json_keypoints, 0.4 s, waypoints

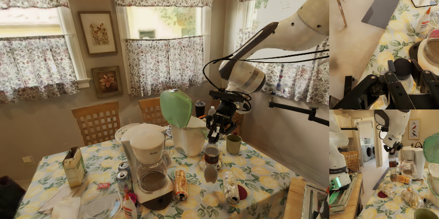R 416 -7 312, 5 76 -65, 100 -4 3, 30. Camera 156 550 687, 64 -67 -37, -74 -67 -7
{"arm": {"points": [410.0, -97.6, 390.5, 391.1, -5.7, 311.7, 440.9, -7.8, 313.0]}}

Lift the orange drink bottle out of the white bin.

{"arm": {"points": [429.5, -93.5, 340.6, 420.5, 2.2, 268.0, 440.5, 1.8, 267.8]}}
